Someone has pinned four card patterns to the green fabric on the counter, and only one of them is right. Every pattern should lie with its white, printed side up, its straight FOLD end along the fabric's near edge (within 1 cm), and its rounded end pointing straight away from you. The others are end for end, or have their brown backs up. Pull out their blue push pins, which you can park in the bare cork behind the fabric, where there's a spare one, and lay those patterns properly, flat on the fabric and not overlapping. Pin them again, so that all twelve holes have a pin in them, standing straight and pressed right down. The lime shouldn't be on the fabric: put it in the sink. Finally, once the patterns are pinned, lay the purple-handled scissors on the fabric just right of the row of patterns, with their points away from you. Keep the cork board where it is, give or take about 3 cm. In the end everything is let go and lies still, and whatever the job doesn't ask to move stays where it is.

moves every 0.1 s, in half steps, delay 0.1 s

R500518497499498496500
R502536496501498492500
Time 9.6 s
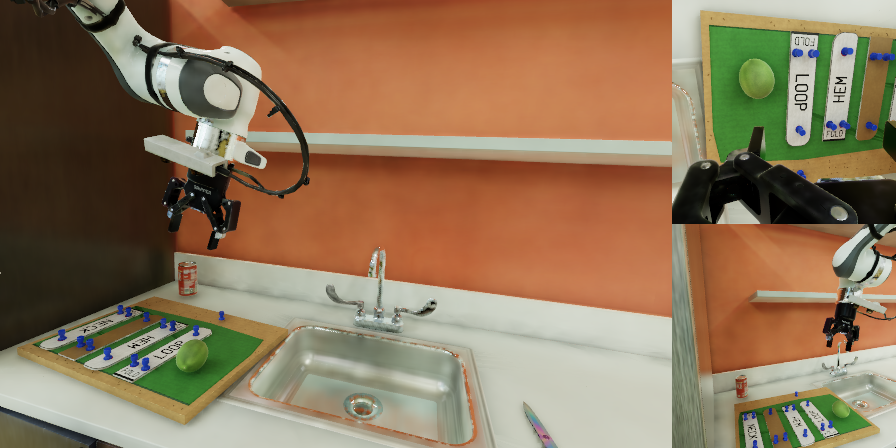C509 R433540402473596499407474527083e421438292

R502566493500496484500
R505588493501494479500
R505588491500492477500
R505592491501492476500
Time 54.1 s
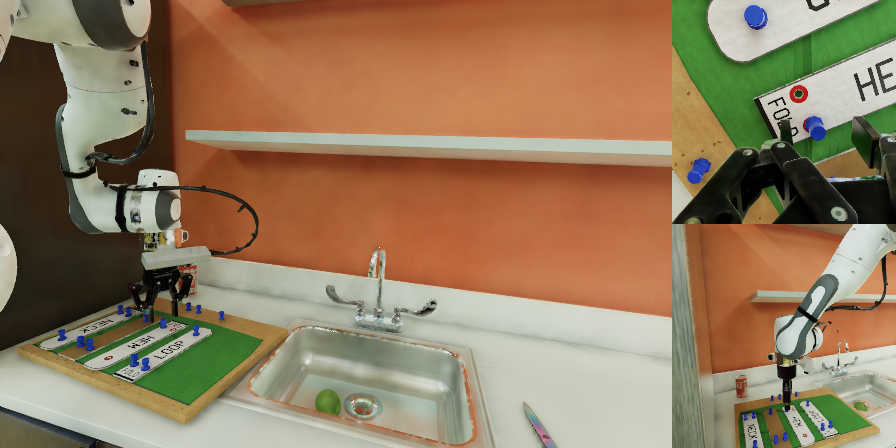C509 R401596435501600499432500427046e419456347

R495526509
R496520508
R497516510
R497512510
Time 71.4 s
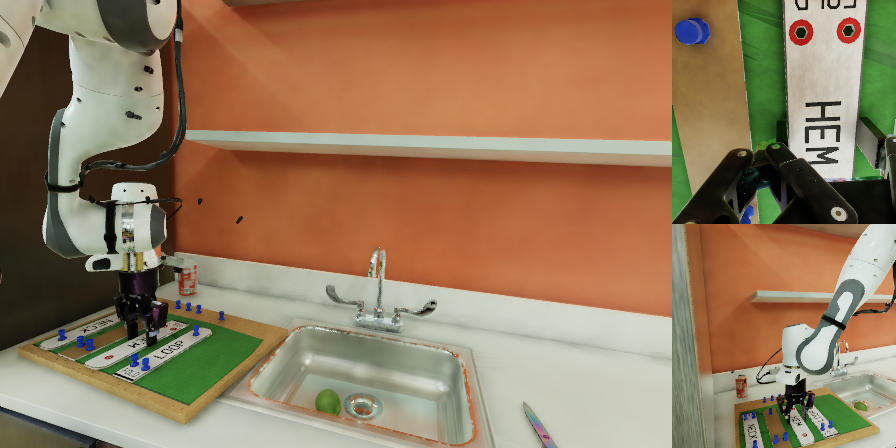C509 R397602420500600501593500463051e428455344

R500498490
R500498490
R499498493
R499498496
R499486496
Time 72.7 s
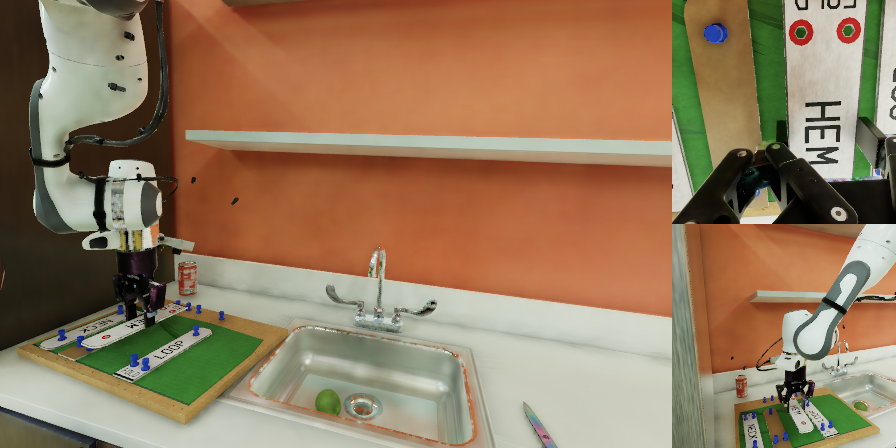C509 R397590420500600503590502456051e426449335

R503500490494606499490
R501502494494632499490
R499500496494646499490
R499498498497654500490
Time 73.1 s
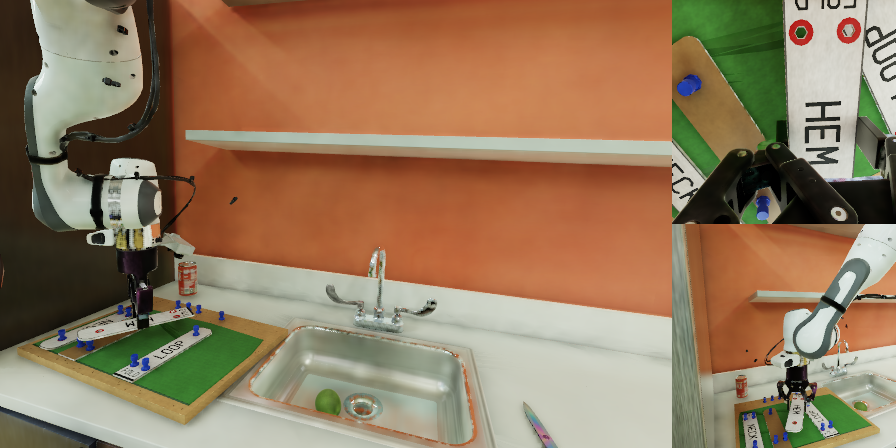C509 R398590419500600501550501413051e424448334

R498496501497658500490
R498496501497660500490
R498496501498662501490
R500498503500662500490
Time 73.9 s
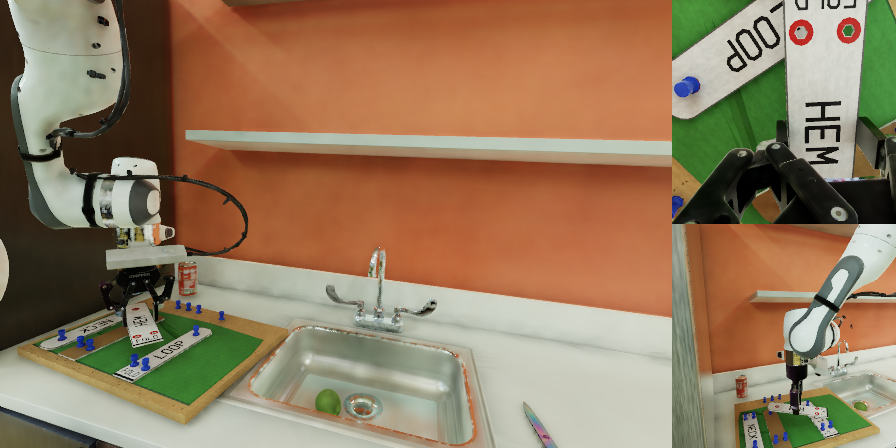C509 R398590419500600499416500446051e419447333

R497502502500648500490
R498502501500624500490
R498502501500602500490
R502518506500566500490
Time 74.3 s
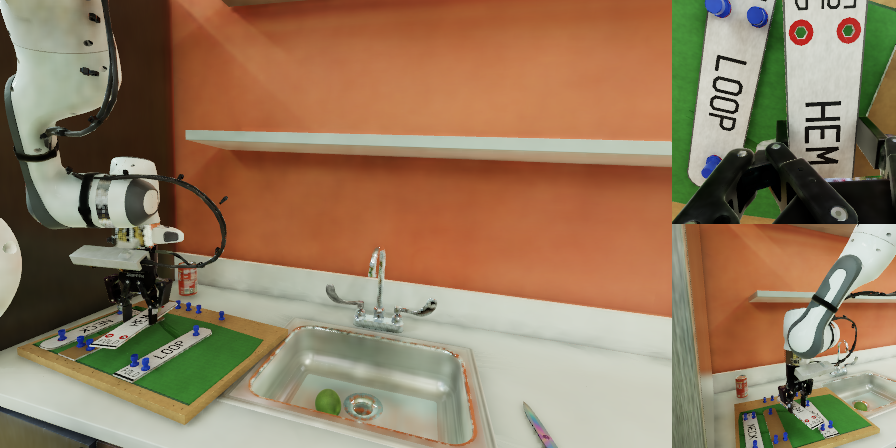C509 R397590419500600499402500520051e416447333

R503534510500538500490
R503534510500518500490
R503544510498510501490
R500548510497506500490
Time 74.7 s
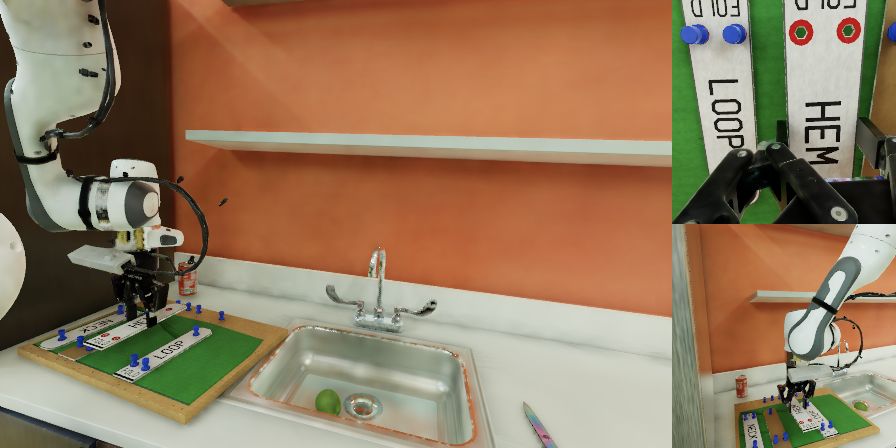C509 R398591419500600500406500534051e416448334

R499548511
R497546512
R497536512
R497534515
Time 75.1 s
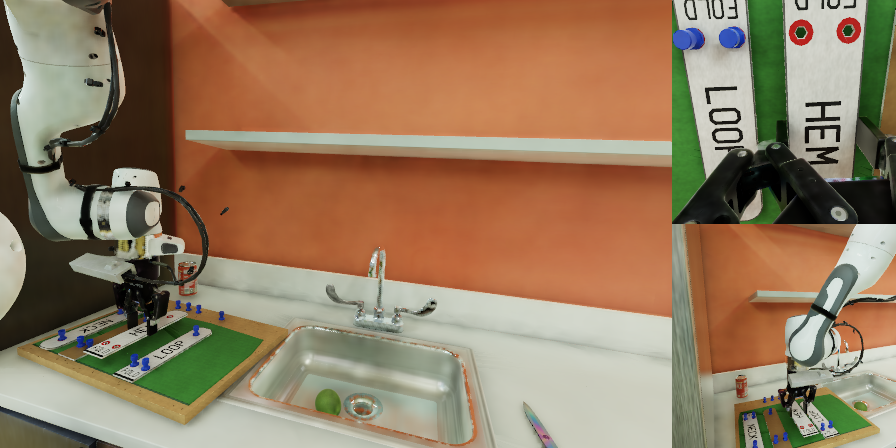C509 R398595419499600500406499535051e416449336

R497532515
R498530517
R498532517
R500534516
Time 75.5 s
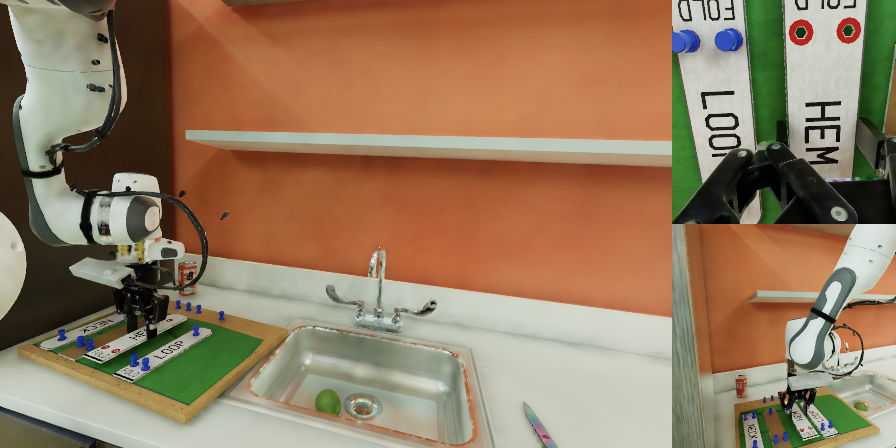C509 R398597419499600500406499535051e415450338

R500530516
R500526516
R500522516
R500518516
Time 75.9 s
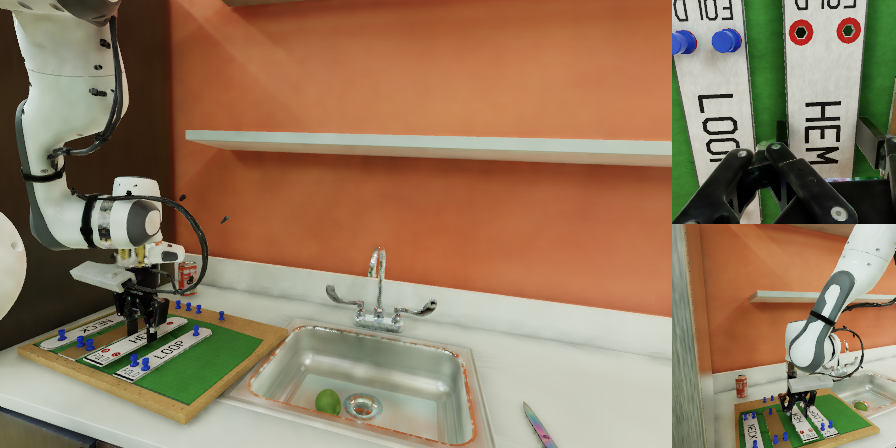C509 R398599419499600500406499535051e415451339

R498516514
R497514510
R499508506
hold
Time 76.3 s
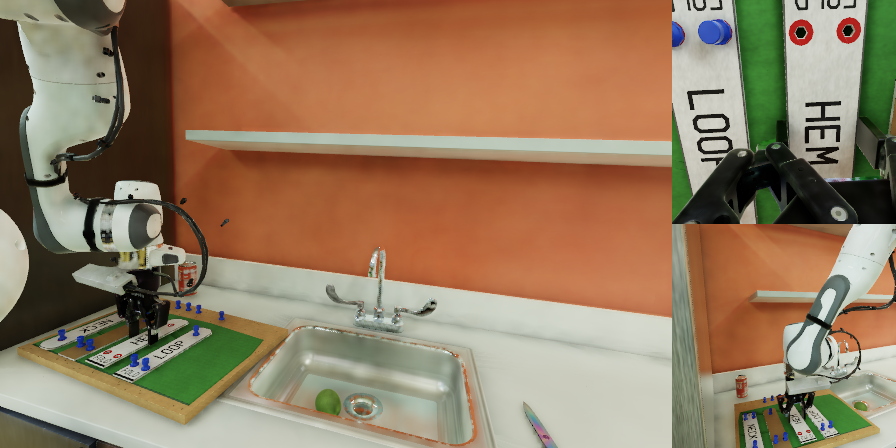C509 R398601420500600499407500536051e414453341

R504498499
R503496498
R502494496
R502494496
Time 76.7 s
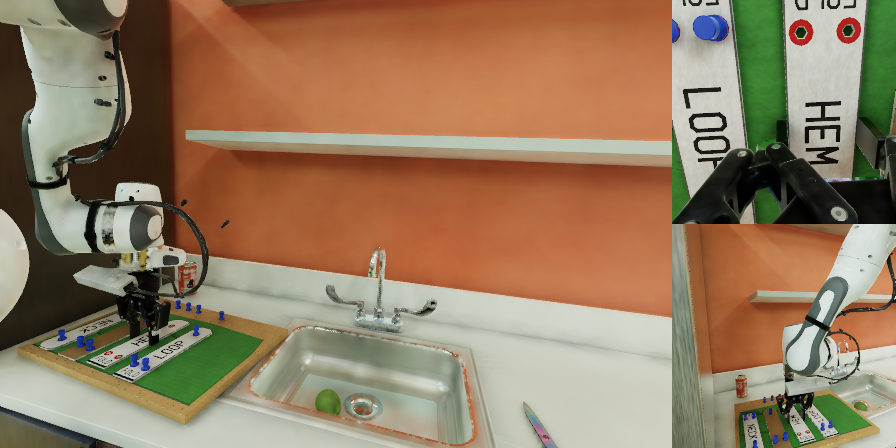C509 R398602421500600499407500536051e414453342

R502494496
R502494496
R502496496
R502496496
R502496496
R502496496500500500516
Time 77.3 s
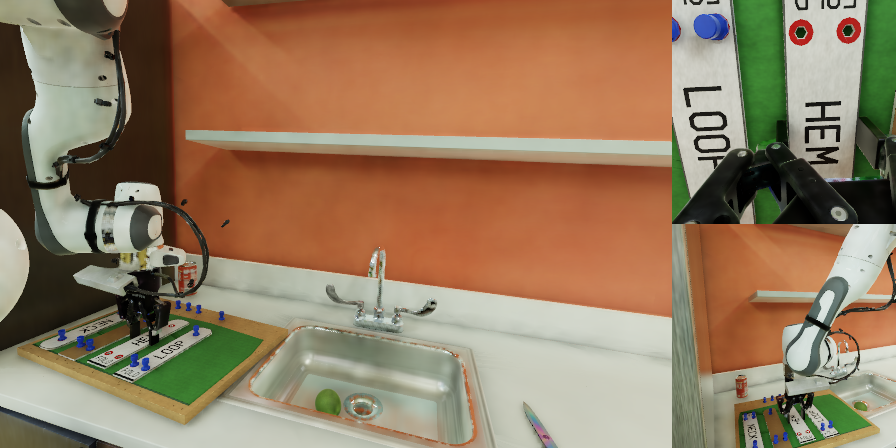C509 R398602421500600499407500536051e414453342

R501496494500500500516
R501498494500500500516
R501500494500500500511
R502500496
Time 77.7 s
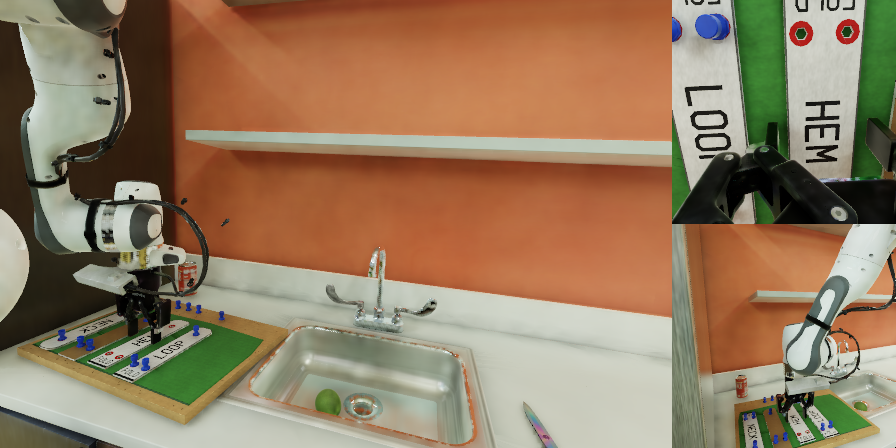C509 R398601421500600499407500536066e414453342

hold
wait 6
R498480501
R498458501
R495434507500490500500
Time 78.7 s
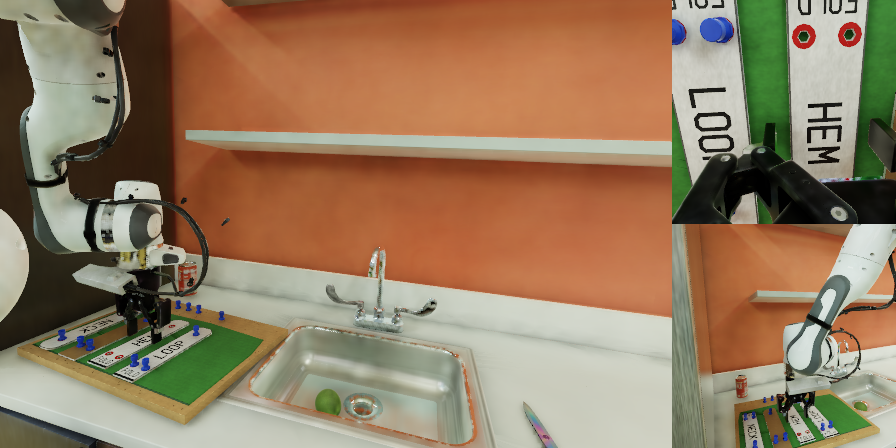C509 R398601421500600500407500536067e414452341

R493418508498482501500
R487434513496466501479
R481456521496454501479
R477482529493446501482
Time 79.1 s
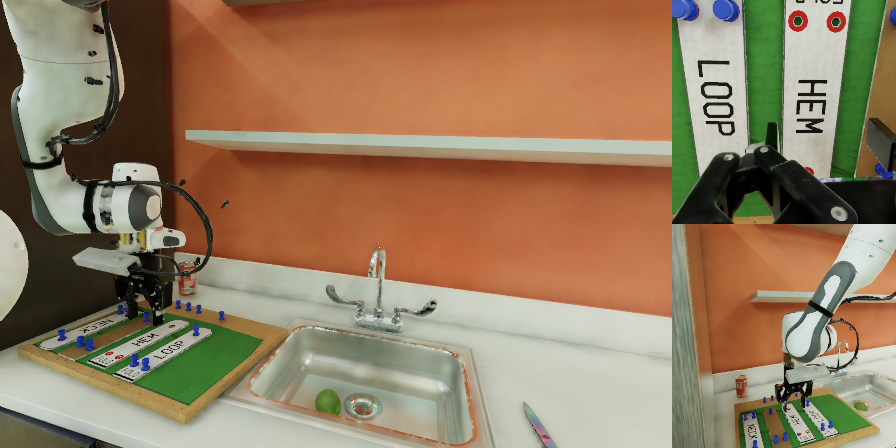C509 R397590424500600502403500525055e415449336

R475498533493442501490
R476506540493440501500
R474512544493440501500
R473514547493440501500
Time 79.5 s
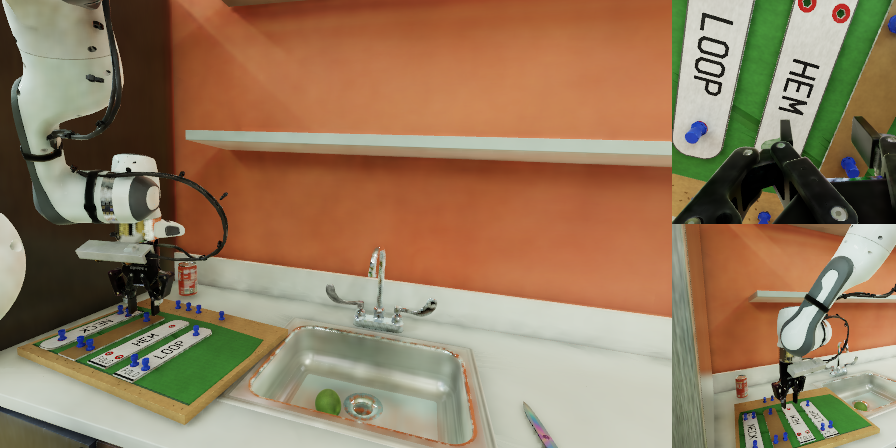C509 R395588428500600502400500498046e415449336

R472516548493440501500
R472514548493440501500
R470514549493440501500
R472514551493440501500
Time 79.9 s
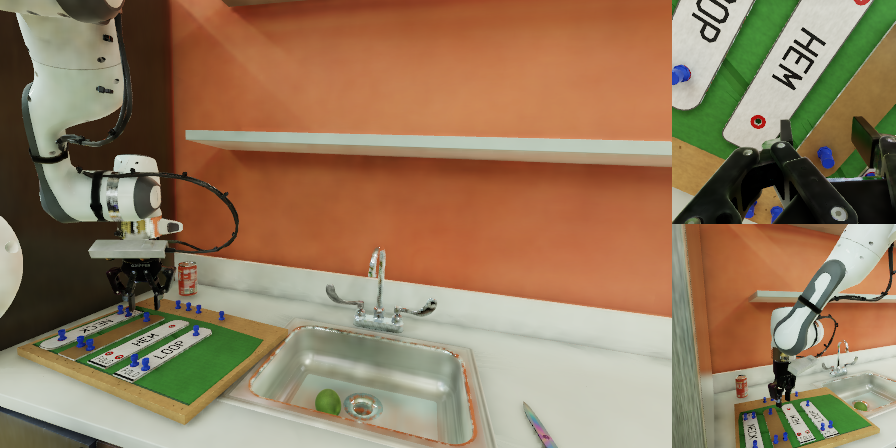C509 R392588432501600502404501473046e416452340

R472514551493440501500
R470514549493440501500
R470514549493440501500
R474518544493446501500
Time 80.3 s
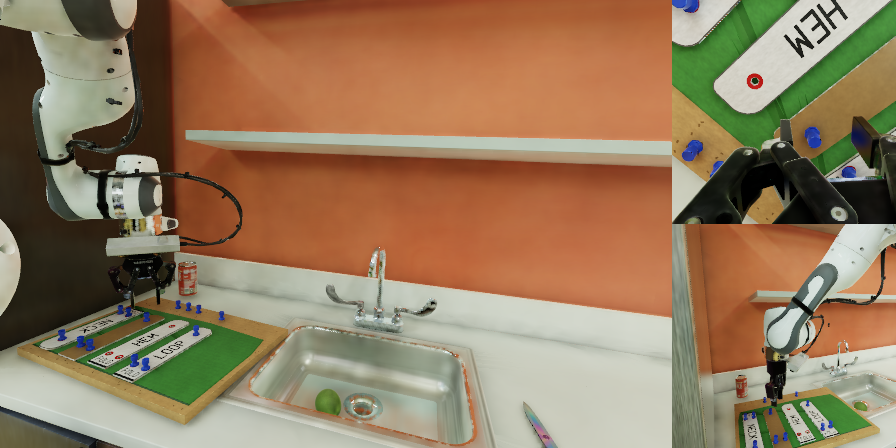C509 R389588439501600502417502444046e416455345

R476524540493452501500
R481536528494466502500
R484542518494476502500
R487544510493486503500
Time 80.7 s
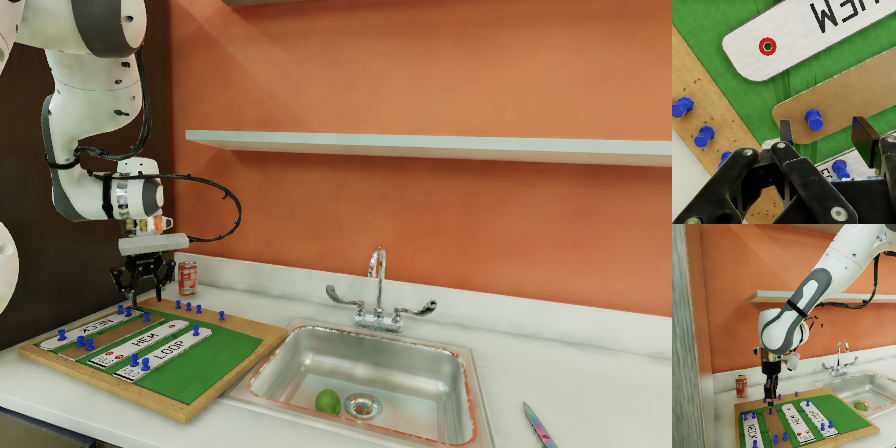C509 R388590443502600502428502430046e416458348

R487540510494490502500
R489536512495492504500
R487532513497492502500
R487528513498494504500
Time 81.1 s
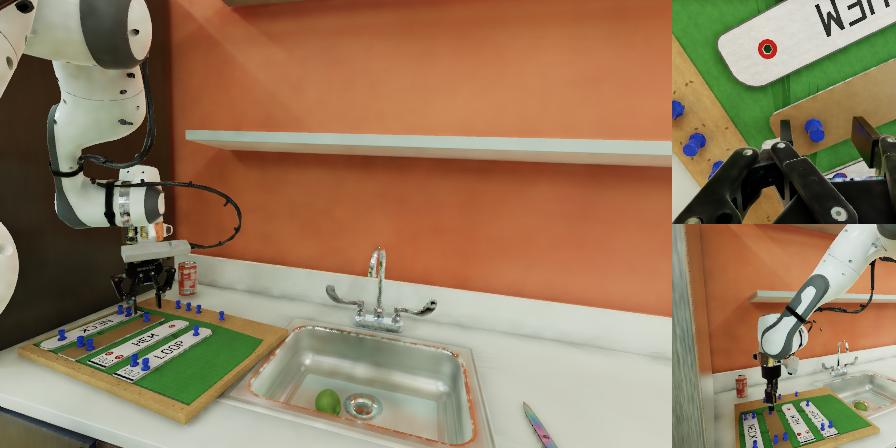C509 R388594442502600500430501429046e417460350

R487528513498494504500
R487530516500494503500
R487526516500494503500
R487522516501496504500
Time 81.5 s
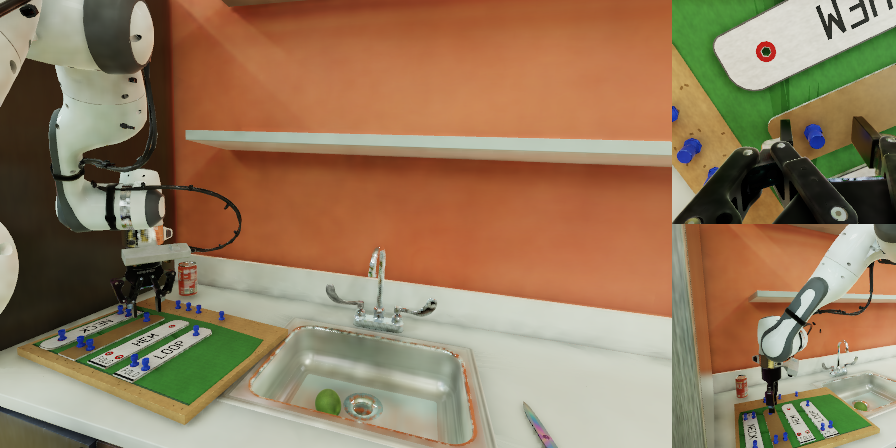C509 R388596442502600499430501428046e417461351

R487518516
R487516516
R488516514
R488516514
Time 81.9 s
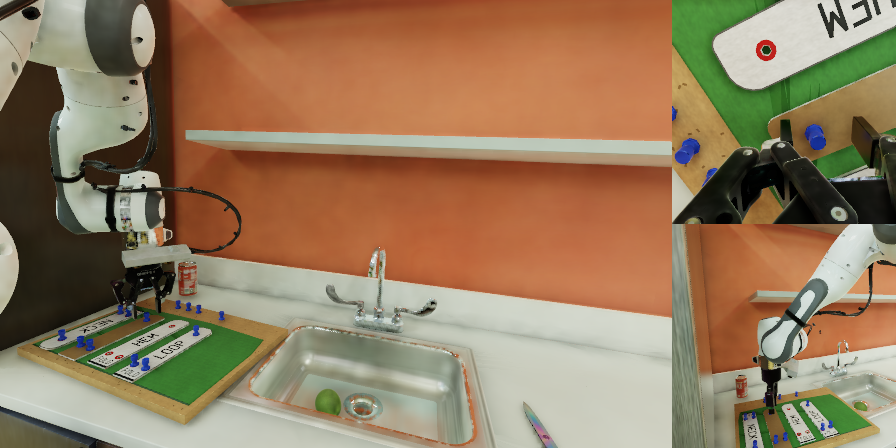C509 R387597442502600500430501428046e417461352

R490514513
R490510510
R492506506
R494500502
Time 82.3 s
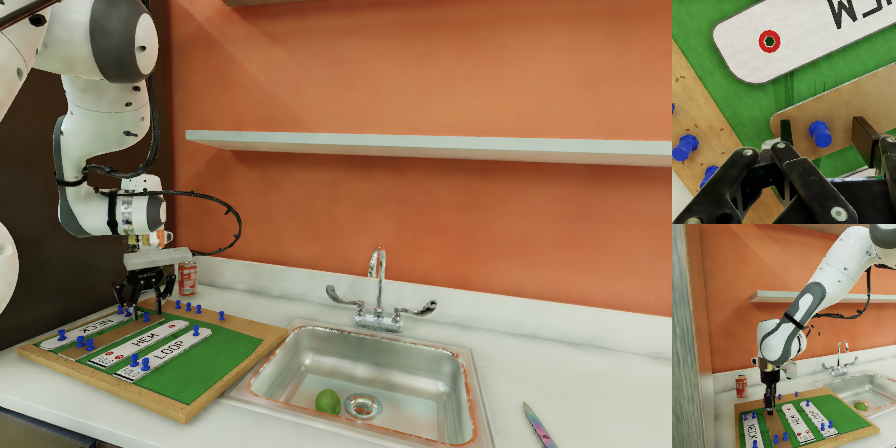C509 R387599444501600500431500427046e417463354

R496498498
R498496497
R499496496
R499496496
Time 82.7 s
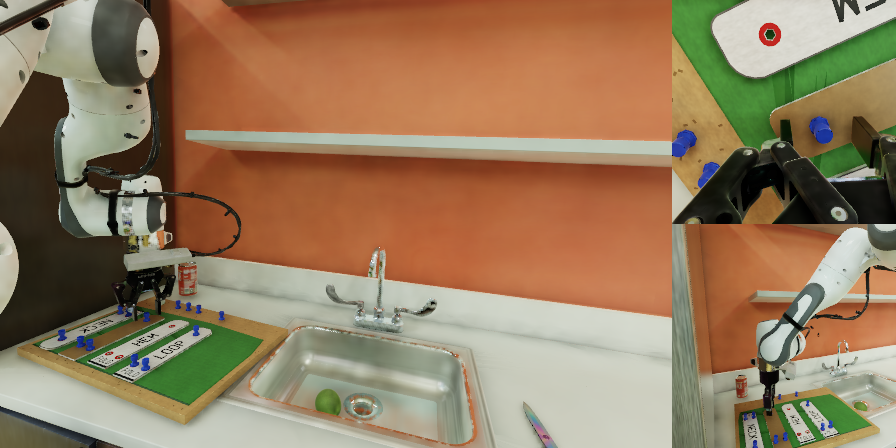C509 R386599444500600500432500427046e417463354

R500496497
R500496497
R502496496
R502496496
R502496496
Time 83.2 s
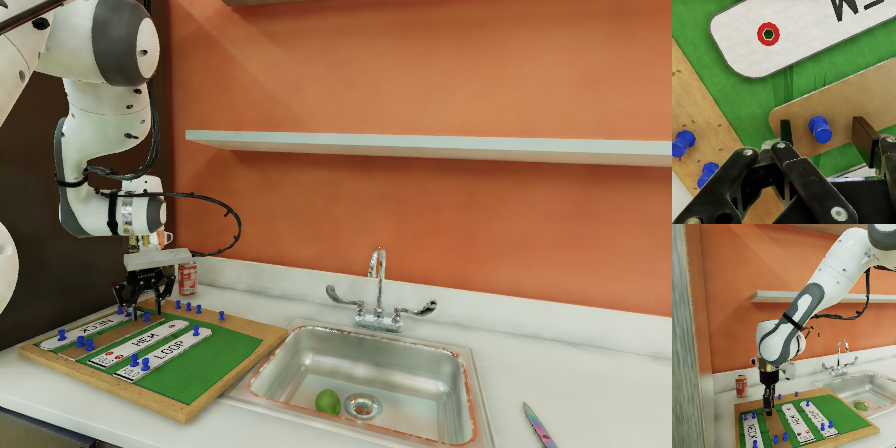C509 R386599444500600500431500427046e417463354

R500496497499500498460
R500496497499500498460
R502496496499500498460
R502498496499500498466
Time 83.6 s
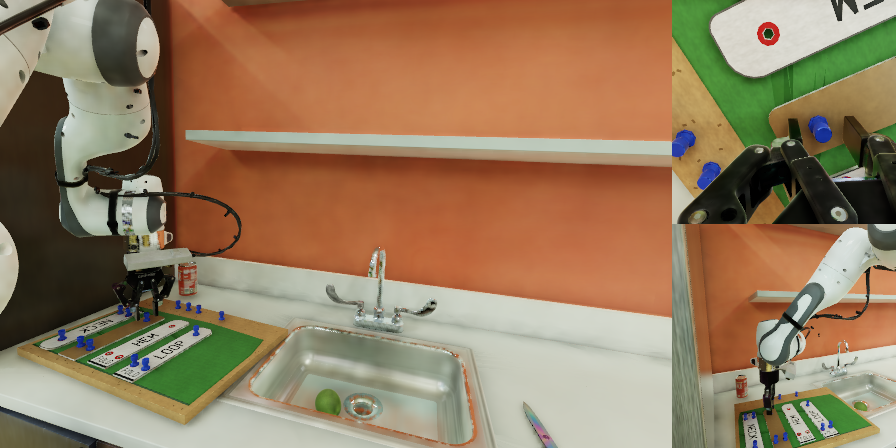C509 R386599444500600500431500427025e417463354

R502498496499500498475
R502500496499500498483
R502500496499500498487
R502500496499500498487
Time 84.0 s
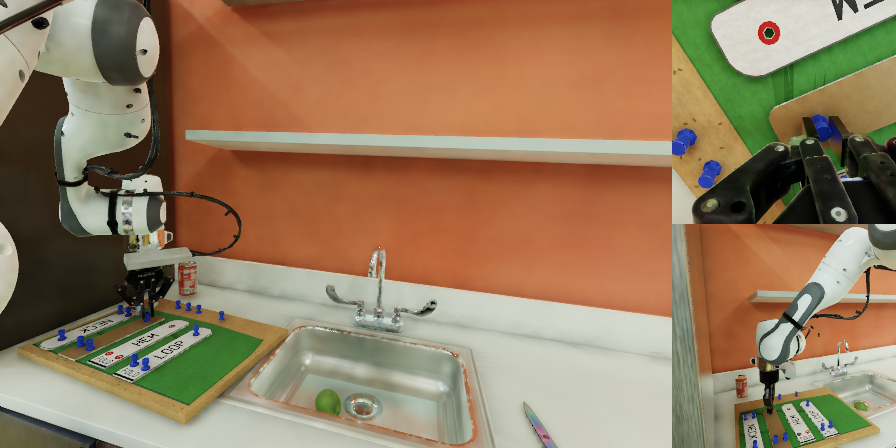C509 R386598444500600500431500427012e417463354

R502500496499500498487
R502500496
R502500496
R502500496
R502500496
R502488496
R502474496
R501458494
R499446496
R496442498
R496444501
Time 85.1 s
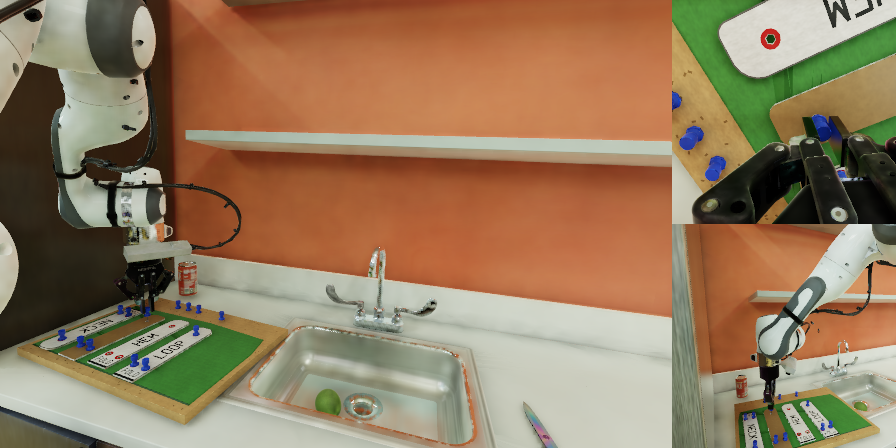C509 R387593444502600499431500427012e417461352

R507454497
R522462493
R550476483
R574488477
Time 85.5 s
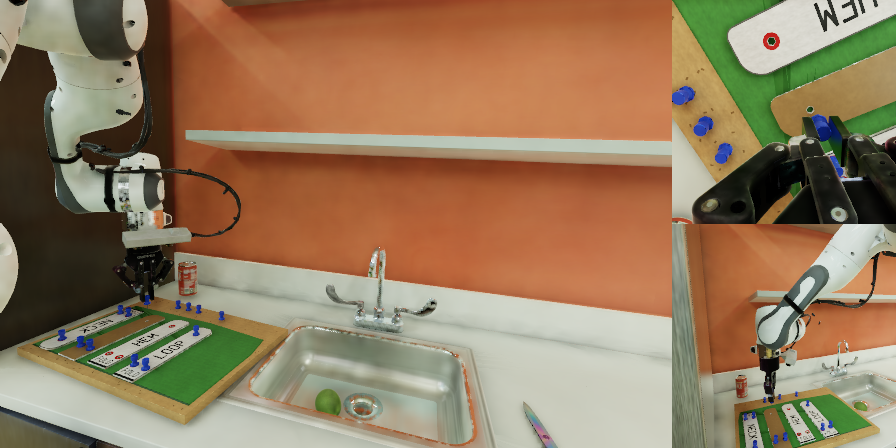C509 R389586443502600499431500427012e417457347

R578496476
R577502477505500503490
R565504482507498505490
R550506488509498505490
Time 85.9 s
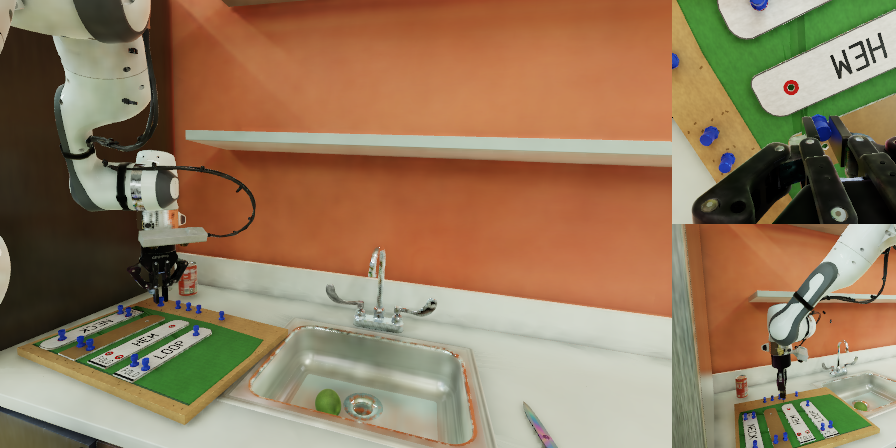C509 R399585438502600496431499427012e420454344

R532516498509498505490
R518524506511500504490
R507528512511500504490
R501524517511500504490
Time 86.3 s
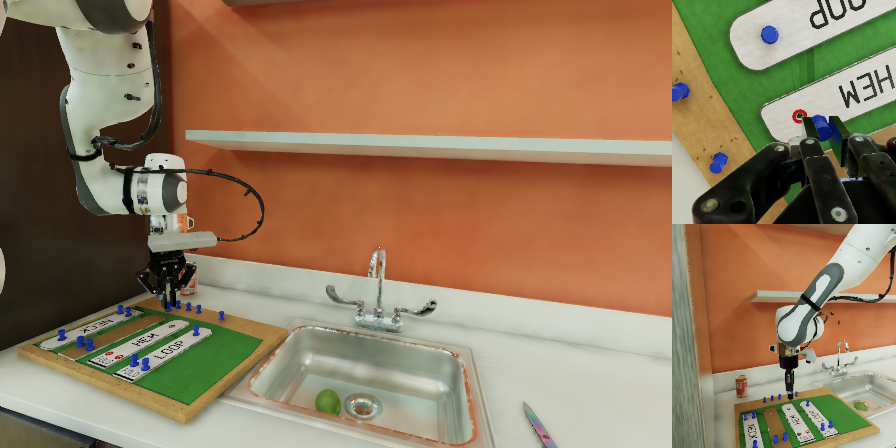C509 R405587435502600497432499427012e422453342

R501524520508500504490
R499526524508500504490
R498530527508500504490
R498528527510500503490
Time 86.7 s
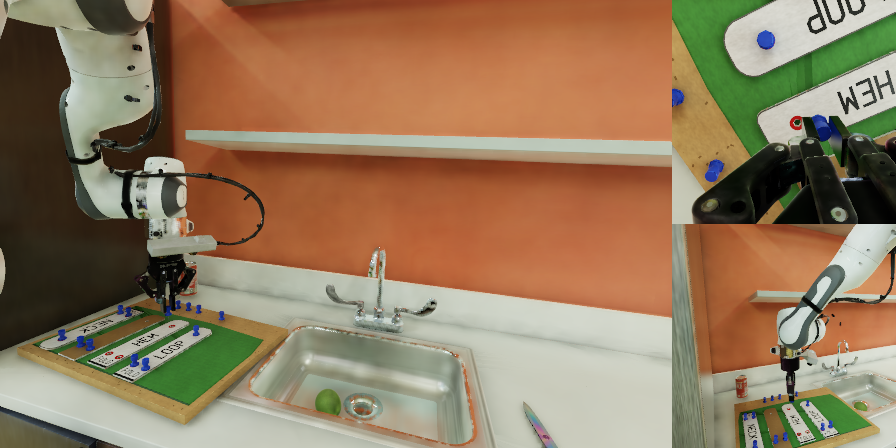C509 R405589434502600496431499427012e422453343

R498528527510500503490
R498528527510500503490
R498524527510500503490
R498520527510500503490
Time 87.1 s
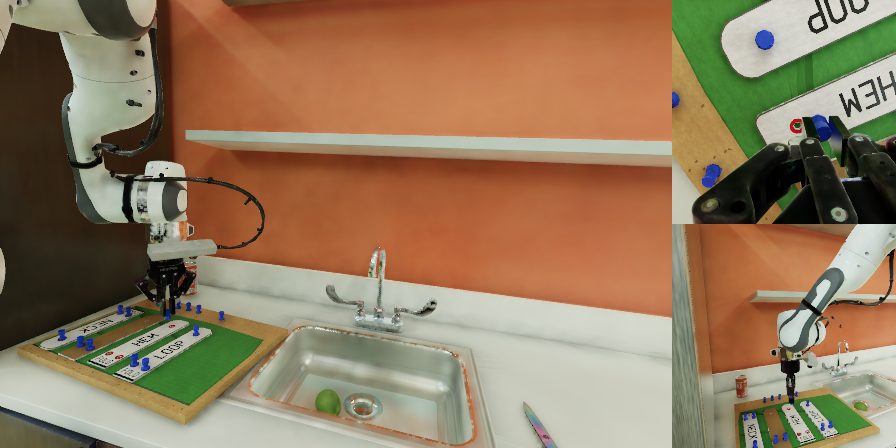C509 R405591434501600497431498427012e422454344

R498516527510498503490
R500514528510498503490
R500514528508498501490
R500514526508500501490
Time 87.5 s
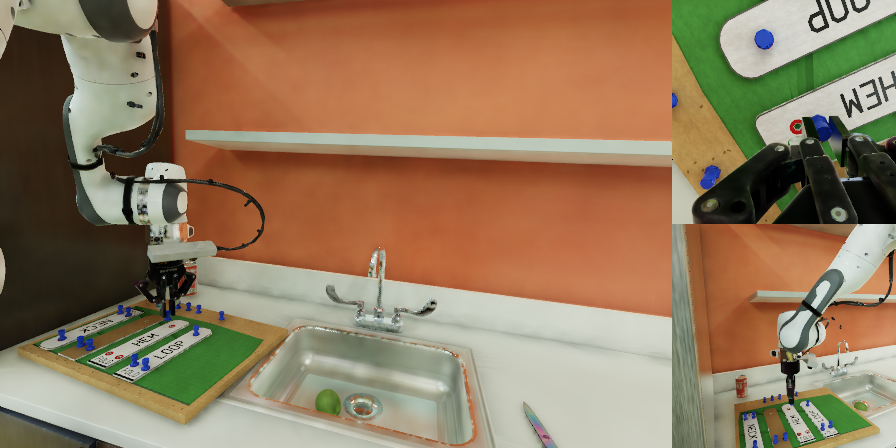C509 R405592434501600497431498427012e422454344

R500512523508500501490
R499510518506498501490
R500504513
R501500507
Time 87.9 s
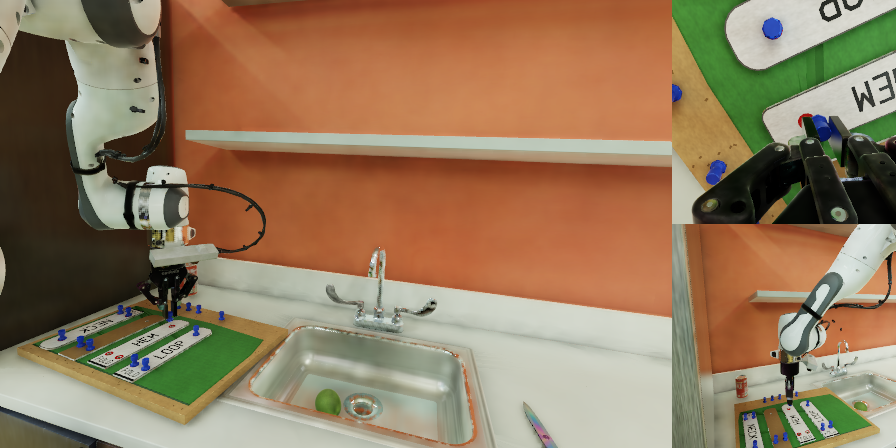C509 R405594436500600500431500427012e422455345

R501496507
R501496504
hold
hold
